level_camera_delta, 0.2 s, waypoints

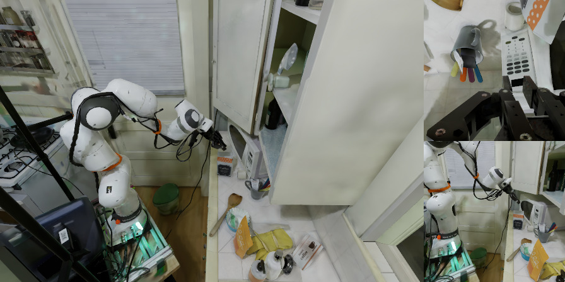R 68 742 852, 66 74 -8, 11 1 99, 21. Camera 1025, 0 63 77, 100 0 0

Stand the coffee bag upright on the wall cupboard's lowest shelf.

R481525530500503499541
